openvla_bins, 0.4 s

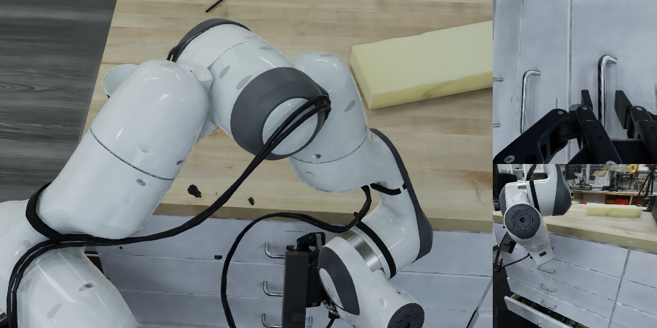R 86 172 1435, -42 -16 89, 5 -99 -15, 29. Camera 1298, 0 -62 -79

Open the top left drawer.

128 129 128 128 128 128 0
